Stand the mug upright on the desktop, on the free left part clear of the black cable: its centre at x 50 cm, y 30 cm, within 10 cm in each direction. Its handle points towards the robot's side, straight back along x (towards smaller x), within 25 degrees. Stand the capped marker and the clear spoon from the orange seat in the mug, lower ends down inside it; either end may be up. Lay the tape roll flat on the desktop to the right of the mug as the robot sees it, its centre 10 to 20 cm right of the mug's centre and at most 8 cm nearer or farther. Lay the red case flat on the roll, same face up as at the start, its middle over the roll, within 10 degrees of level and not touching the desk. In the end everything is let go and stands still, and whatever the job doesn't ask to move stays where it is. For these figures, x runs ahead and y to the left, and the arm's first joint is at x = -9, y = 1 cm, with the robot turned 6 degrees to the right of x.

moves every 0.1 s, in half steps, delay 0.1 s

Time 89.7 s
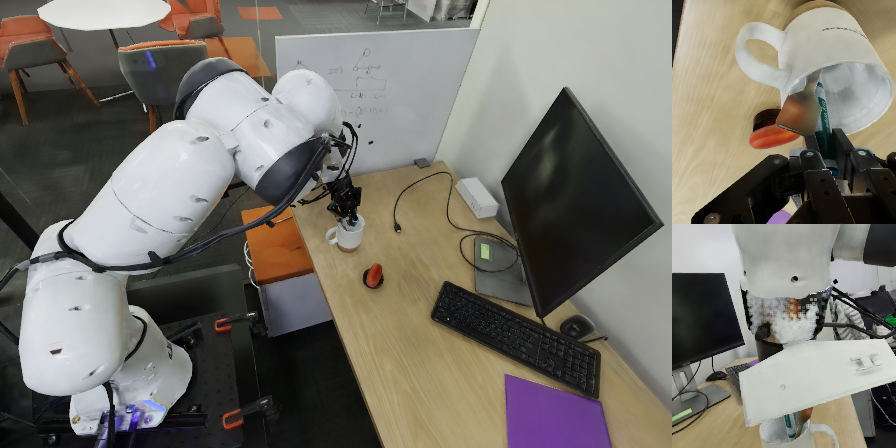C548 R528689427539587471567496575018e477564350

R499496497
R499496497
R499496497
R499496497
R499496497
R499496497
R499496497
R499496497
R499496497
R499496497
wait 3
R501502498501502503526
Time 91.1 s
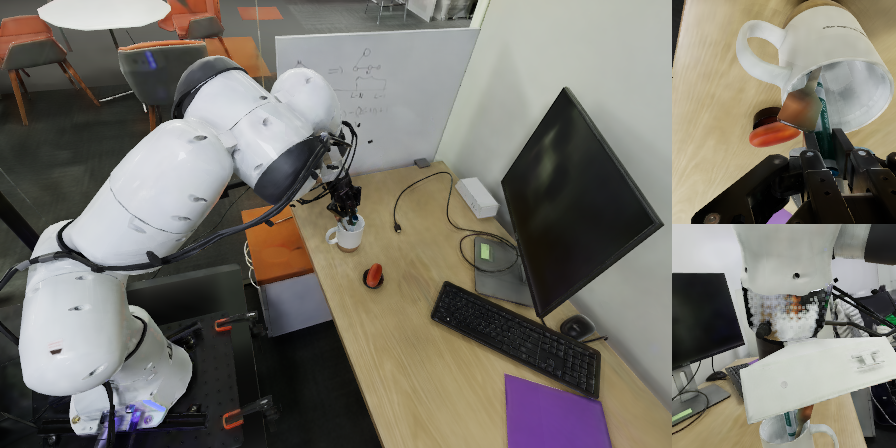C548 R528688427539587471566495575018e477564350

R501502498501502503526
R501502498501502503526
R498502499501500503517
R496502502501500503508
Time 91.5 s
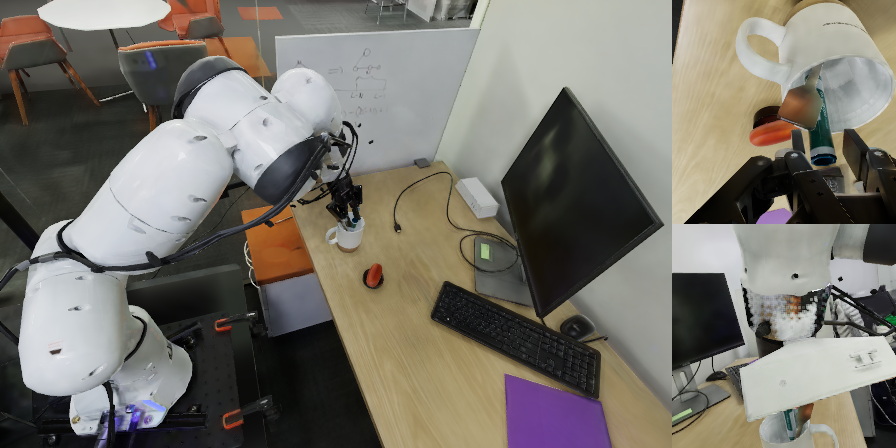C548 R528688426539587471567495574040e477564350

R496502502
R496502502
R496502502
R496502502
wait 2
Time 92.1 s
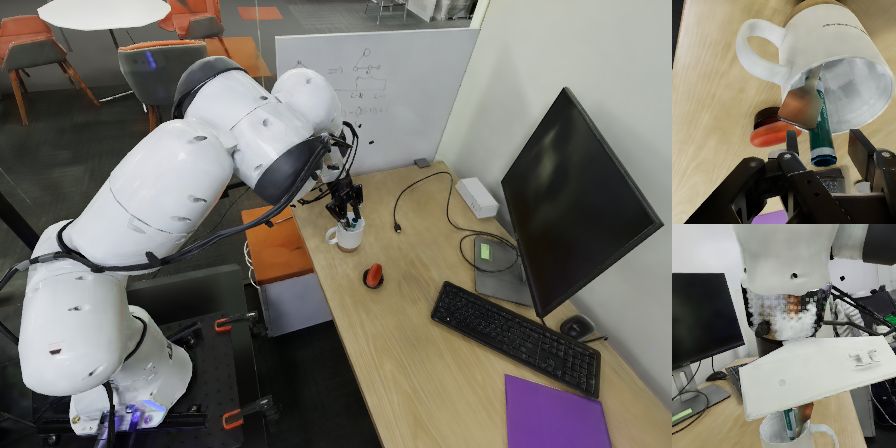C548 R528689426538588471567495574044e477564350

hold
R495488504
R490478508
R484448513
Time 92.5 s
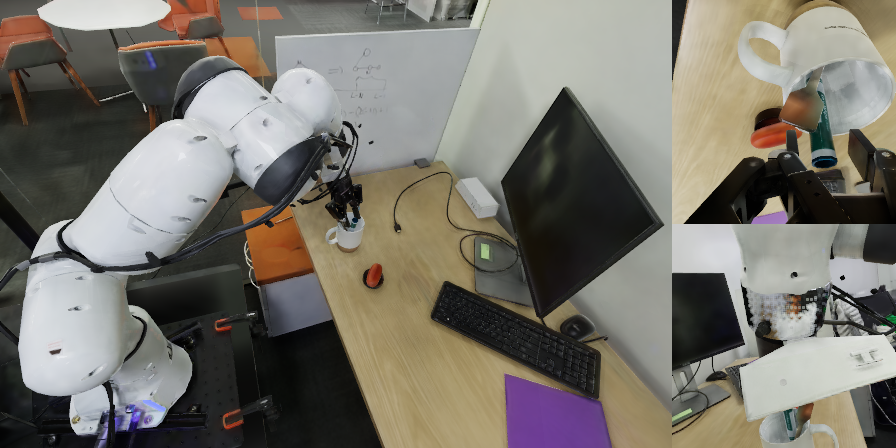C548 R527688427538588471567496574044e477563350

R480420516
R477394513
R476376511495502497500
R479380503493502496500
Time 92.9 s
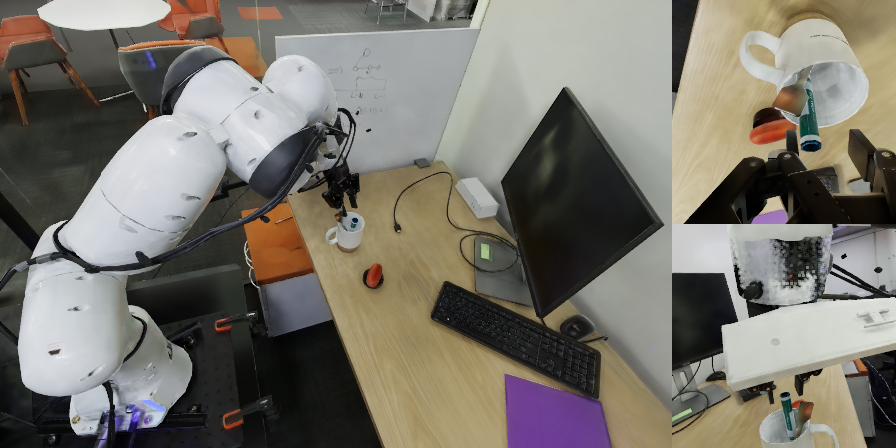C548 R524679431537589473566495575044e475560349

R485390497493502496500
R492414490495502497500
R497432486495502497500
R501452484494502498500
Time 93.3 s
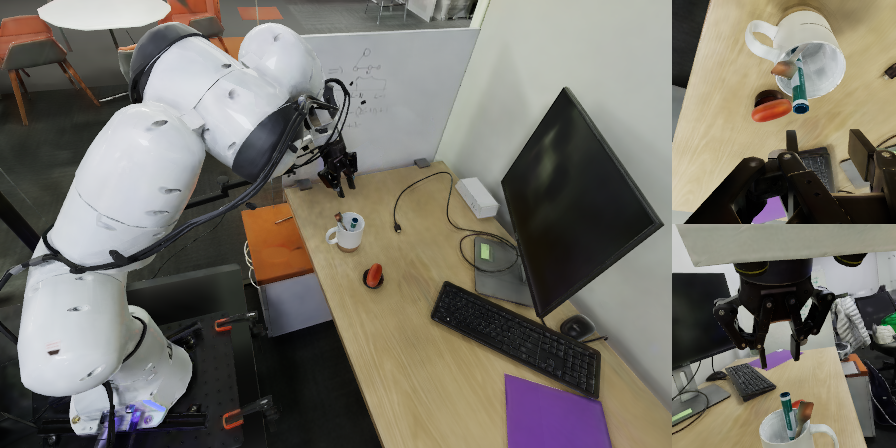C548 R521662434538589473566494575044e469553347

R502468482494502498500
R501480484494502498500
R501488484
R501490484
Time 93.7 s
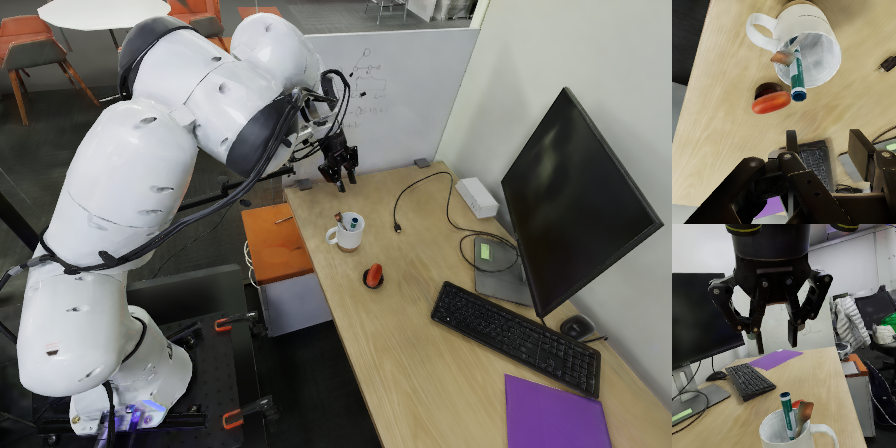C548 R521659434538588473566494575044e468551346

R501490484
R500490486
R500492488
R500492493
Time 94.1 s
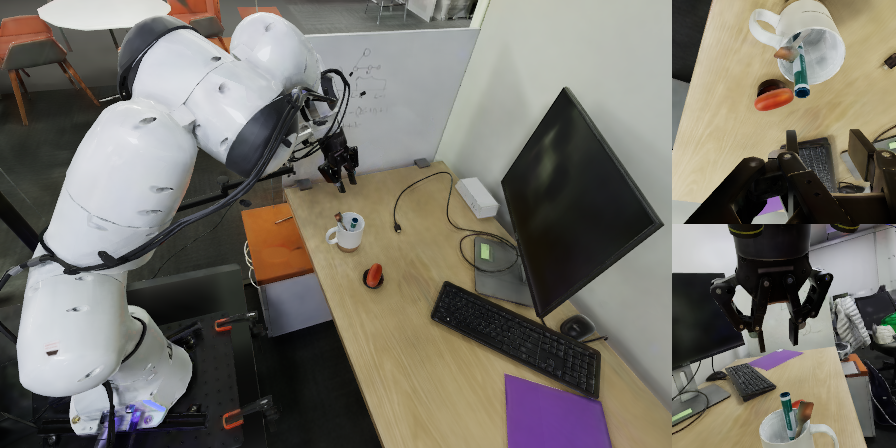C548 R521659432538588471567495574044e468551346

R501496496
hold
hold
hold
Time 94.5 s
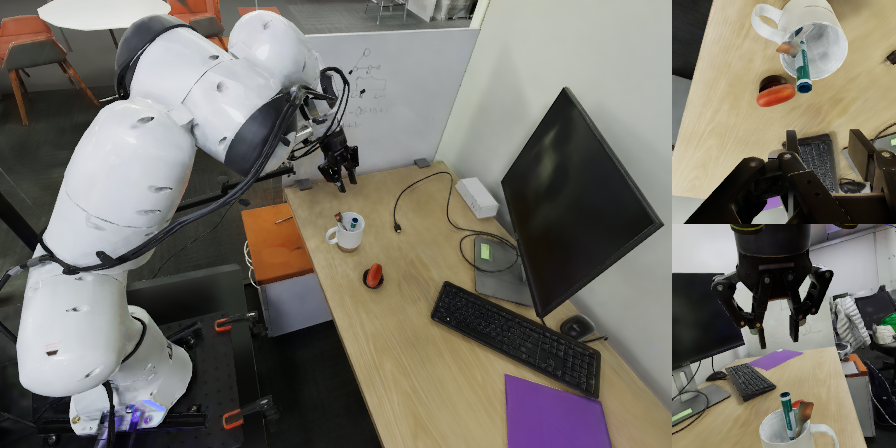C548 R521658432538587470567496574044e468551345

hold
hold
hold
hold
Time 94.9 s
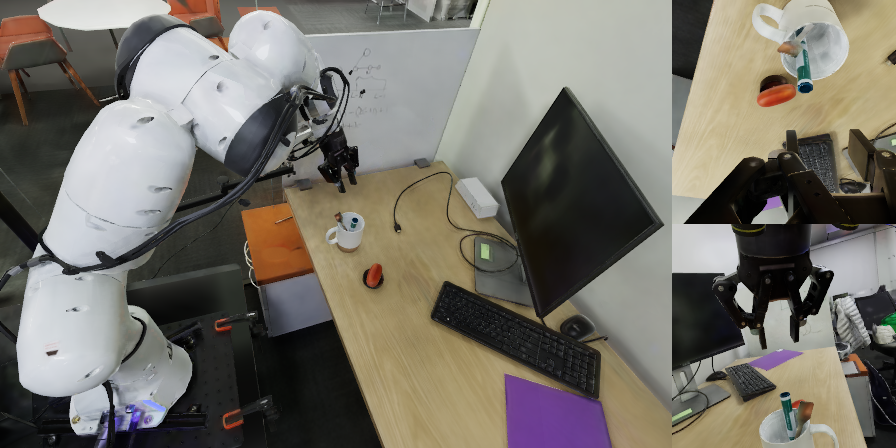C548 R521658431538587470567496574044e468551345

hold
hold
hold
hold
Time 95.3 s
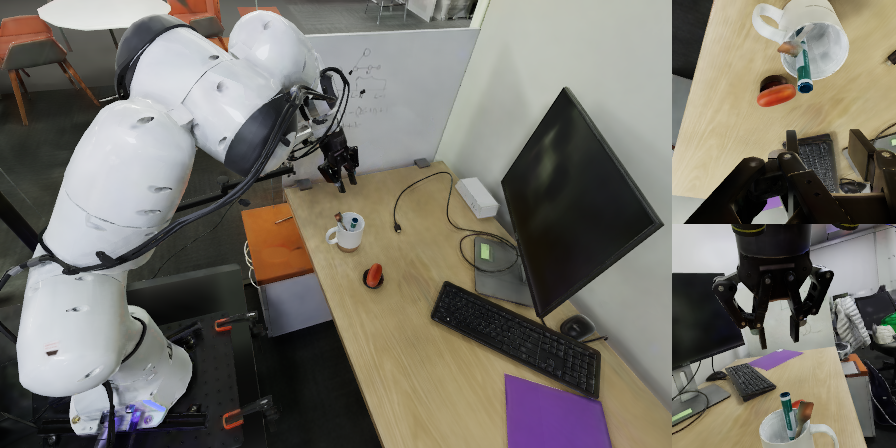C548 R521658431538587470567496574044e468551345

hold
hold
hold
hold
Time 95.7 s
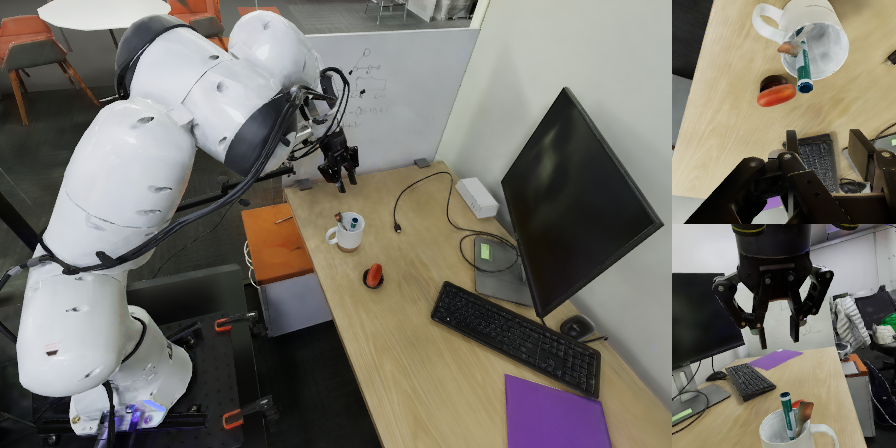C548 R521658431538587470567496574044e468551345

done
